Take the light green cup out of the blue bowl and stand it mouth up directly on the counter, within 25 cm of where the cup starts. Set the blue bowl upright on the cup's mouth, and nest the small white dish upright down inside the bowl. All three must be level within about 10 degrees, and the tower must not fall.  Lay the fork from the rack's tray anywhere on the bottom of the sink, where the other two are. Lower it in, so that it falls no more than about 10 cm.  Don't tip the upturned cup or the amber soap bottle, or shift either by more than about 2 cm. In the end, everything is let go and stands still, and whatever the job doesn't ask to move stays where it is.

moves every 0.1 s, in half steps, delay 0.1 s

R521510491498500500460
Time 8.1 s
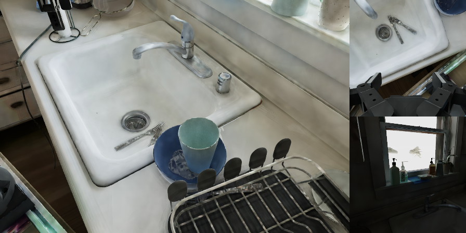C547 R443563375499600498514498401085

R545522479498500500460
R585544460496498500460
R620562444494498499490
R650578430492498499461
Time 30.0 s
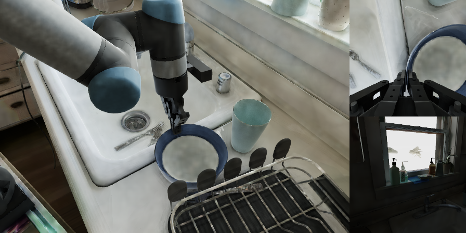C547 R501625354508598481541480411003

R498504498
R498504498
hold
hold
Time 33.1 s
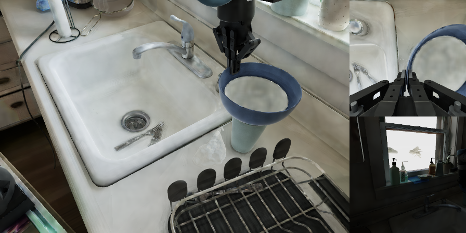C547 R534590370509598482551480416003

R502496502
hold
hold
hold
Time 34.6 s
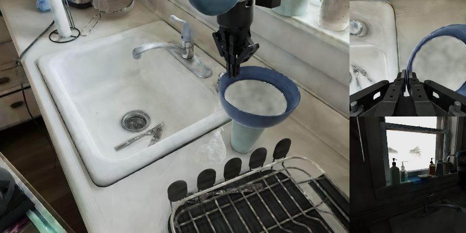C547 R534593371510598483551480416006

R500502498500500500519
R500500498500500500505
hold
hold
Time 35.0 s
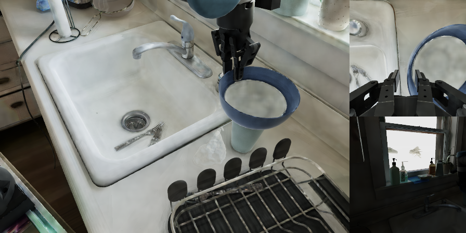C547 R534594371510598483550480416028

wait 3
R496474503
R493450507
R464438480488496499500
R437434452476492495500
R406454414461488491500
R383478383451486488500
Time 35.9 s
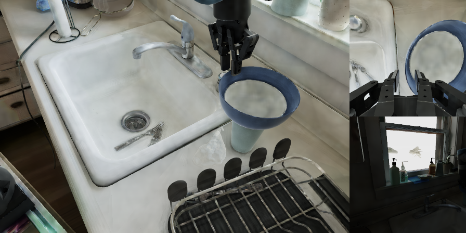C547 R531588368511597479551476417028

R374512364445484487500
R371540353441482487500
R383576353437482484500
R397602354433480484500
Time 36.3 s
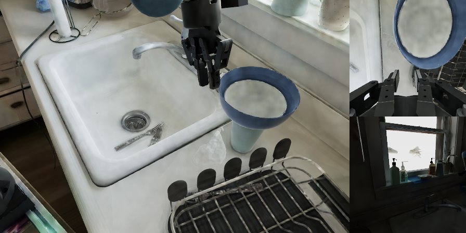C547 R516589353517590459555457428028

R414626361429478483491
R428642366426478483491
R439648376426478483491
R444648382426478483490
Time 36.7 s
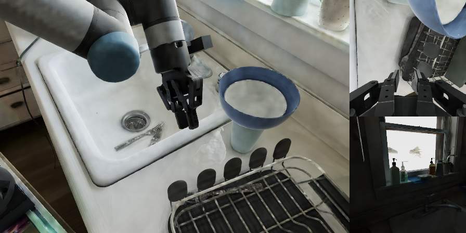C547 R506604336527573437557435449026

R453626404435482486495
R459604420445484487500
R468570446463490491500
R478542467476494495500
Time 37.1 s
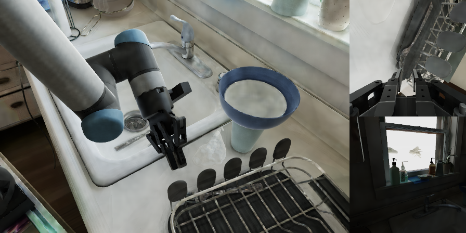C547 R502620323537552423555421473018

R484522482488498497500
R491510491494498499500
R495506495
R498502498
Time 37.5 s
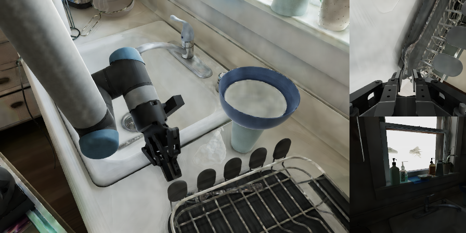C547 R499624320539545420554418480018

hold
hold
hold
hold
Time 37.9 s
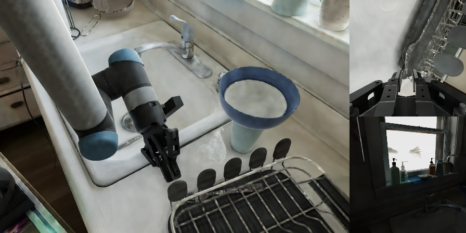C547 R499624320540545420555418481018

hold
R508508487
R515516474500502500500
R523524460500504500500
R528528451
R528530451
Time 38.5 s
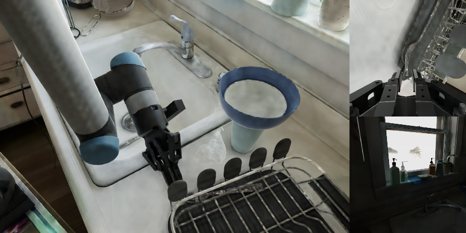C547 R500625318539545420555418481018

R528528453500504498500
R522522464
R515516476
R510510485500502498482
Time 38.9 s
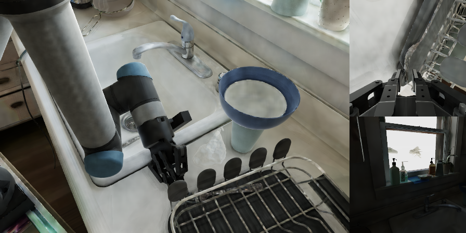C547 R503628312538545419554418480018

R507506493500500500482
R506504497502500500482
R504502498
R504502500502500500488
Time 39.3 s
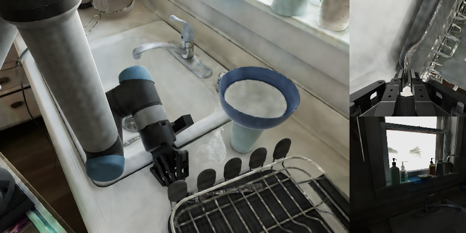C547 R504629310537544419554418480007

hold
hold
hold
R489500521
R477496540
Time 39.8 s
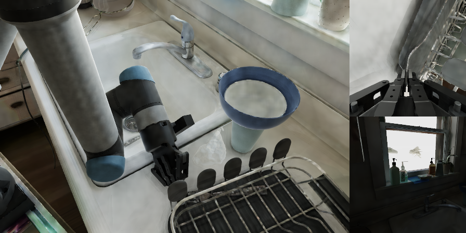C547 R504629310537545419554418479003

R462492562
R450490577
R439476587509494505497
R432462592517492508497
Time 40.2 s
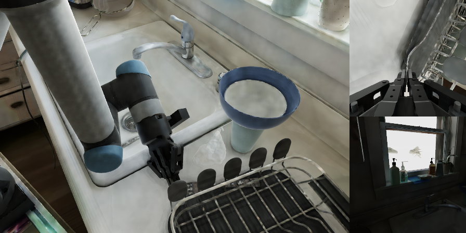C547 R501629316537545419554418479003

R419434603536484517497
R406412611554478523497
R391408630565474528497
R380414644571470531497
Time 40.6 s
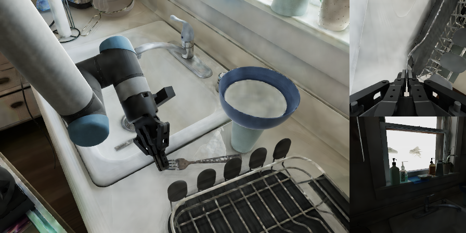C547 R492622328538557428560425472003

R371438662571470531497
R368462673567472530497
R369490681561474528497
R373510686555476527497
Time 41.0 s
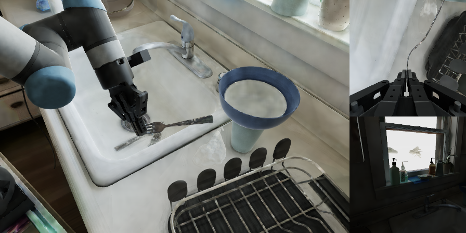C547 R478614347537580452572443461003

R377526686549478524497
R382538687546480522497
R386548688542484519497
R388556688536486517497
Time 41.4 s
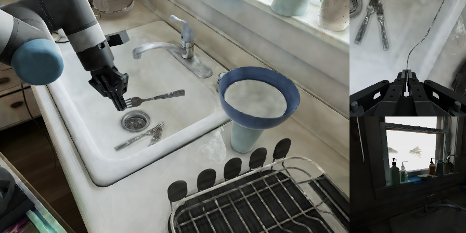C547 R464617369532591474581460458003

R393564686531488514497
R395570685527490513497
R399578683521492509497
R401584681515494508497
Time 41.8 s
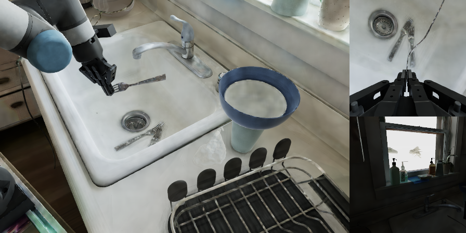C547 R451625391527596489586471457003

R406592680509496505497
R408598678506496503497
R413614671
R418626663
